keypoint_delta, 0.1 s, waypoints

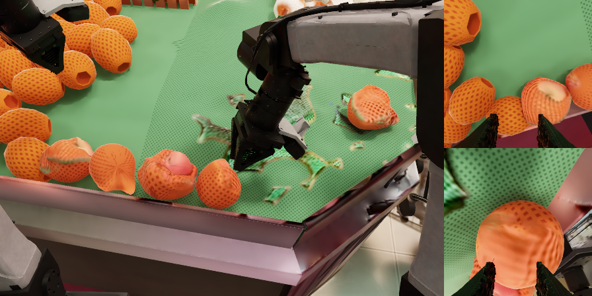R 14 473 337, -43 86 -28, 16 -23 -96, 32. L -311 336 455, -2 99 17, 78 12 -61, 32. Camera 559, -3 79 61, 100 3 0

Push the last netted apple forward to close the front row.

R500490497493496496496496496 L501500499495499504502500499
